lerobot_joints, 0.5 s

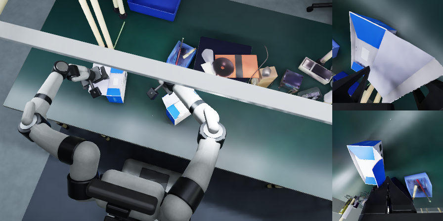R joints -70 9 -77 -67 -22 1 -81, 498 -2 151, 1 -21 -98, 63 76 -16, 0. L joints -33 64 -33 -78 -46 -52 -40, 462 362 110, 21 -23 -95, -56 77 -31, 89. Camera 41 -98 1319, 29 8 -95, 28 -96 1
{"right_j1.pos": -70.2, "right_j2.pos": 9.1, "right_j3.pos": -76.9, "right_j4.pos": -66.9, "right_j5.pos": -21.7, "right_j6.pos": 1.4, "right_j7.pos": -80.6, "right_grip.pos": 0, "left_j1.pos": -33.2, "left_j2.pos": 63.7, "left_j3.pos": -32.8, "left_j4.pos": -78.1, "left_j5.pos": -46.0, "left_j6.pos": -52.3, "left_j7.pos": -39.6, "left_grip.pos": 99}

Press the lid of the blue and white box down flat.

{"right_j1.pos": -74.9, "right_j2.pos": 22.8, "right_j3.pos": -85.8, "right_j4.pos": -83.4, "right_j5.pos": -16.8, "right_j6.pos": 6.8, "right_j7.pos": -74.9, "right_grip.pos": 0, "left_j1.pos": -37.6, "left_j2.pos": 69.7, "left_j3.pos": -34.7, "left_j4.pos": -88.2, "left_j5.pos": -33.5, "left_j6.pos": -47.6, "left_j7.pos": -49.4, "left_grip.pos": 100}
